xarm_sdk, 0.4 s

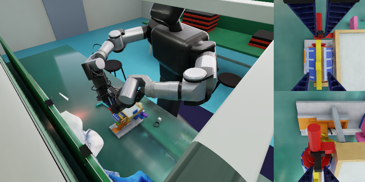R 448 -8 182, -10 40 -91, -98 -22 1, 17. L 438 64 214, 8 -48 -88, -98 -21 3, 27. Camera 644 618 871, -39 -65 -65, -86 51 0
right.set_servo_cartesian([448.3, -7.5, 181.7, 179.4, 24.0, -77.7])
right.set_gripper_position(136)
left.set_servo_cartesian([438.3, 64.4, 213.5, 178.2, -28.8, -76.9])
left.set_gripper_position(219)

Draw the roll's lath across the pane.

right.set_servo_cartesian([452.7, -17.7, 205.3, 179.5, 24.1, -77.8])
right.set_gripper_position(132)
left.set_servo_cartesian([438.9, 58.8, 201.1, 177.9, -29.2, -77.2])
left.set_gripper_position(214)
